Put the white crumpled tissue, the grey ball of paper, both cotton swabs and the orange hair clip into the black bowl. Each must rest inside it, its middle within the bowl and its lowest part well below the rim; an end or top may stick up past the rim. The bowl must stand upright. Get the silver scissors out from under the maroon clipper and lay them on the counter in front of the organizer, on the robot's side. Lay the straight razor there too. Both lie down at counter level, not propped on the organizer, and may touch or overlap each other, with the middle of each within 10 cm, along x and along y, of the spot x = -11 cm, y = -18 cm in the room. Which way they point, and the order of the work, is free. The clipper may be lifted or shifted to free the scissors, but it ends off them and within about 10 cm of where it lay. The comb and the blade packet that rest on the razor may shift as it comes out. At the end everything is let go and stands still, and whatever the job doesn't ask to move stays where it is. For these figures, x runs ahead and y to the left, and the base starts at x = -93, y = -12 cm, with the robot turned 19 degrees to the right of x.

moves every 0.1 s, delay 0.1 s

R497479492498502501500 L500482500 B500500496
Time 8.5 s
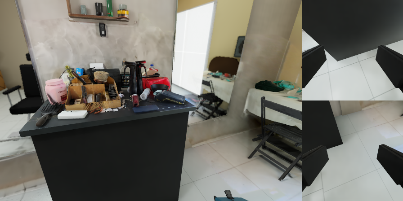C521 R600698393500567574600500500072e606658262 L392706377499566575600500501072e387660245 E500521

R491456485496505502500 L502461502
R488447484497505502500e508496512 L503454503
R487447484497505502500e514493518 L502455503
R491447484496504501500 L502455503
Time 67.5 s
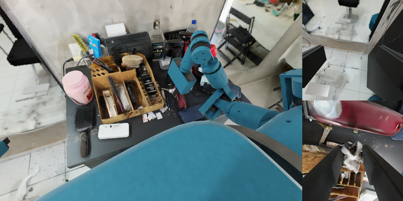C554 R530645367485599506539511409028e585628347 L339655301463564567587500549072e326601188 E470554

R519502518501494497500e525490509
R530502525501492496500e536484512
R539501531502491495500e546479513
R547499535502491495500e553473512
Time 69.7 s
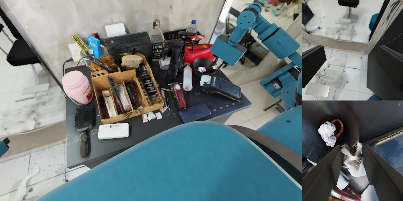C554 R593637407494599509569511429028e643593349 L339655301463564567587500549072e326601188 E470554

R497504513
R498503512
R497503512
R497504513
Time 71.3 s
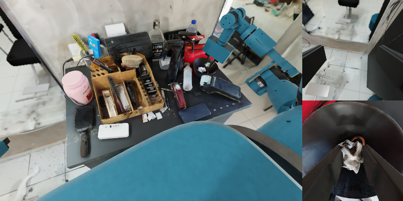C554 R590649424493599510569512429028e631597355 L339655301463564567587500549072e326601188 E470554

R499513505
R499510504
R500505502500499500519
R500501500500499500519e497504499
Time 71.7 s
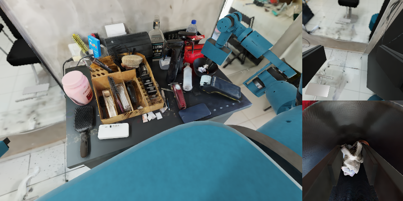C554 R590653426493599510569512429032e630599356 L339655301463564567587500549072e326601188 E470554

R500500500500500500510e497504500
hold
hold
hold
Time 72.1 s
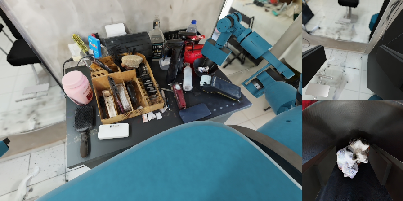C554 R590653426493599510570512429046e629599355 L339655301463564567587500549072e326601188 E470554

R501487495
R501476489
R502472488
R503472489
R496472479502492498468
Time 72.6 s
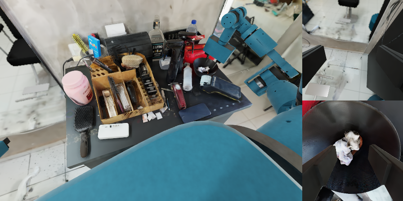C554 R591645421494599509570511429046e632597355 L339655301463564567587500549072e326601188 E470554

R488472468504485497468
R486473463504482496479
R487474463504482496494
R486473464505482496500e499501500
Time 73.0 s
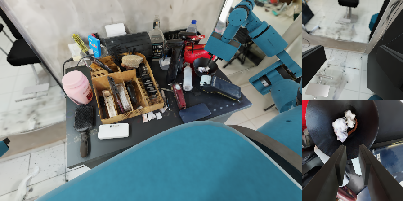C554 R586633408496599513584511447017e635595354 L339655301463564567587500549072e326601188 E470554

R486473464505482496500e495501503
R485473464504482497500
R485472464504482496500
R491484480503490498500
